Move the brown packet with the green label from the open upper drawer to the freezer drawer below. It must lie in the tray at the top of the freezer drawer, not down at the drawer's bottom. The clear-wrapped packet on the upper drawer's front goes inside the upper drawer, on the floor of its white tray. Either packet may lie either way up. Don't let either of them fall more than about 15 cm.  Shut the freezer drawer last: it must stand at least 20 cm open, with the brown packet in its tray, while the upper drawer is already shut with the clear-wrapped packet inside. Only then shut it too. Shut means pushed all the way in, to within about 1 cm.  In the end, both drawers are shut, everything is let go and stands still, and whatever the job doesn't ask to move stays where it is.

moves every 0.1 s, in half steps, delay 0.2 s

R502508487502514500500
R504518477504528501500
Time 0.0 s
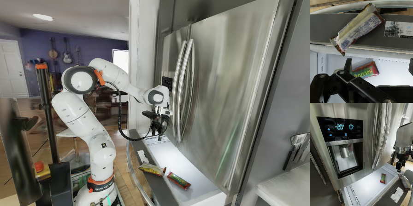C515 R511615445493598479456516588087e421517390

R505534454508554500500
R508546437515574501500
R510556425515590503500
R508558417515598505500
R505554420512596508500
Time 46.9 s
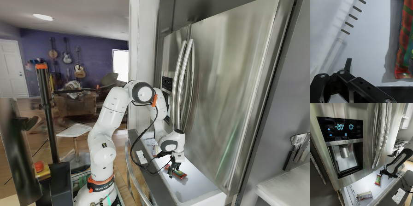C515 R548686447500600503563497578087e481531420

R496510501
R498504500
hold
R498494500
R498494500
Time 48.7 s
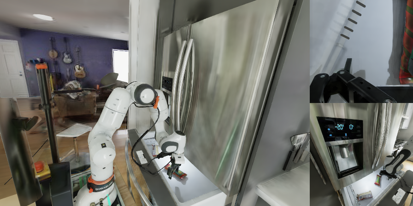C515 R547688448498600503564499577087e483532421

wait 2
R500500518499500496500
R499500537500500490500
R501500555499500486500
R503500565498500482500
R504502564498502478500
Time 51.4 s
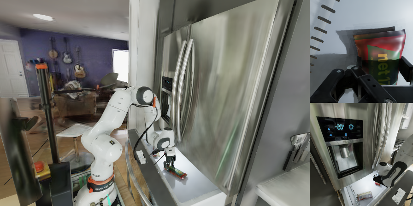C515 R546695472515599498564492577056e478540442

R511518496498500498460
R511518496498500498460
R511518496
R511518496
R511518496
R511518496
R511518496
R511518496
R511518496
R511518496
R511518496
R511518496
R511518496
R511518496
R495488495500498500490
R481460496
R468434494500494500490
R456412492502492502490
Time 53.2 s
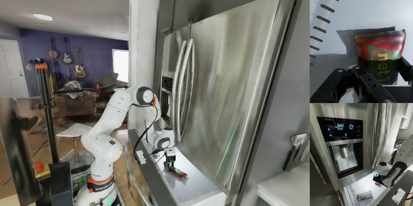C515 R546695473515599498564492577056e476539441

R451402491502492502490
R451404489502492502490
R461426487
R469452488
R477472488
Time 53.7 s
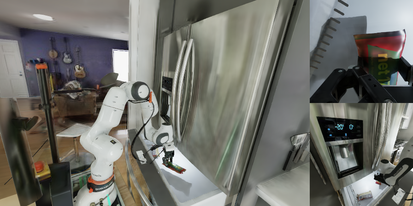C515 R541682473515599499560491580056e471532436

R486482491
R490486492
R491486496
R491486496
R493488497
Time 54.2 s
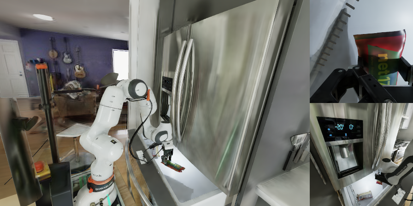C515 R540681472515599499560492580056e468529433

R496490499
R498496500
R500500500
hold
R502504500
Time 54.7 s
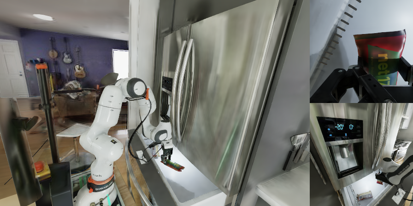C515 R539679471515599500560491580056e467528432

R502504502
R502504502
R502504502
R502504502
R502504502
R502504502
R502504502
R502504502
R504504501
R504502501
R504502501
R505500503
R505500503
R505500503
R502500502
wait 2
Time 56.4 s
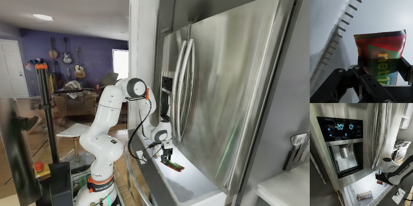C515 R539679471515599499560492580055e466527431

hold
R488476500500496502490
R473454499500490502490
R451414497501484506490
R427380492502478508490
R410354487502474510490
R397342482504472511490
R391340476504470511490
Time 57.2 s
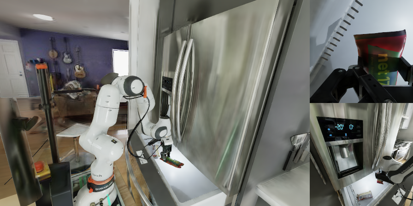C515 R535669473514599499552494585055e461523423

R391342475504468511490
R384356478504460509490
R377368485504452507490
R357402500502438502490
R345430510500426498490
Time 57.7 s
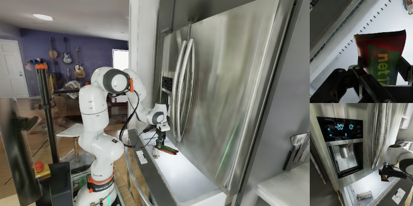C515 R518640472508600502533496594055e446516396

R337468520495416495490
R338492524492412491490
R344506525490408490490
R350508523489408488490
R356508524487406488490
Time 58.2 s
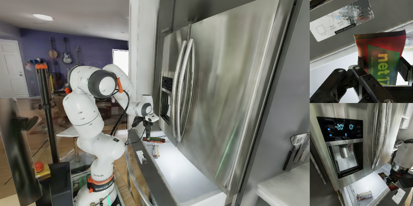C515 R493635479511599503490499599055e438516382

R359506528487406488490
R361504527486406489490
R363504529483408487490
R365504529481408487490
R367506528479408488490
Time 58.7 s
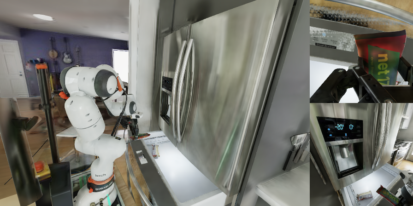C515 R466637487517598503439509578055e438516381

R368508534477408488490
R369508540475408487490
R385542537471412487490
R400576532469416488490
R436624517466426490490
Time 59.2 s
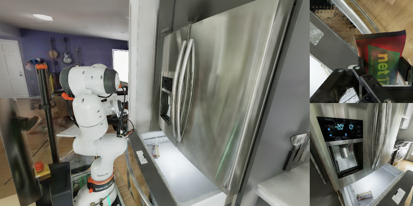C515 R438639493524597503407522528055e437516391

R461660510466432494490
R485674509467446498490
R498676511470456502490
R512662520474472503490
R524650528478484504490
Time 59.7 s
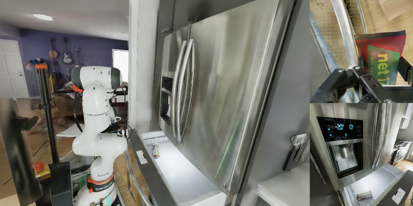C515 R433663492529596496404529492055e435517412

R529624531482494503490
R526604530487498505490
R515568524491498504490
R505538517496496503490
R500514512
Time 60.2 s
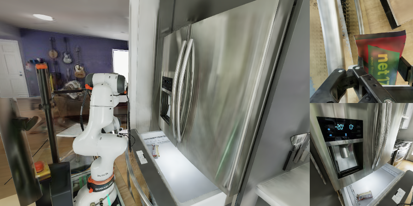C515 R437685495528595486405527486055e435525436

R498502509
R499496506
R498498502
hold
hold
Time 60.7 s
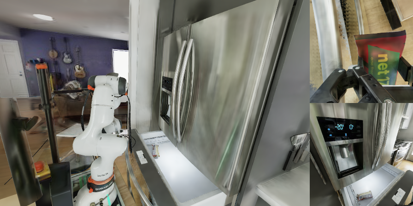C515 R437687497528595486405526485055e435528441

hold
R501498496
R501498496
R499498496
R499498494
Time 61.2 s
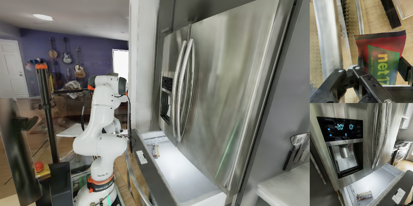C515 R438687497528595486405526484055e435528441

R497498494
R497498496
R498496498
R498496500
R498496500
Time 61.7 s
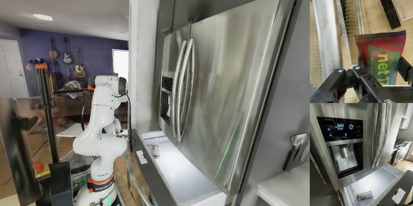C515 R437687497528595487405525483055e436528441

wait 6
R511500504
R520500508
R527500511
R531500514
R534500516
R534500518
